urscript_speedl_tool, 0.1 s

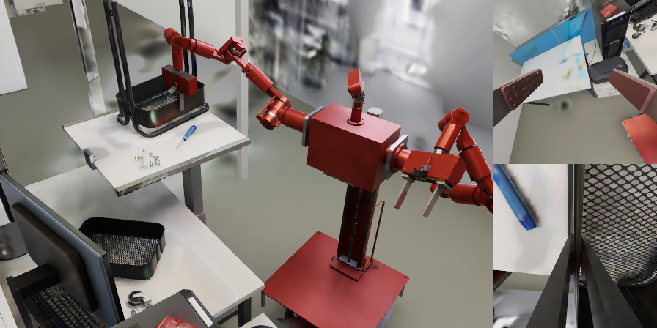R -288 936 1810, -4 100 7, -76 -8 64, 6. L 461 831 995, -50 62 -60, -47 39 79, 94. Base. Head -61 23. Camera 1391, 0 56 83, 100 0 0

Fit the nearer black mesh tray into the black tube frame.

speedl(in_tool([0.001, -0.005, 0.013, 0.00, 0.00, 0.00]), a=5) # right
rq_move(255) # right
speedl(in_tool([0.000, 0.000, 0.000, 0.00, 0.00, 0.00]), a=5) # left
rq_move(0) # left
set_base([0.000, 0.000, 0.00])
set_head([0.00, 0.00])
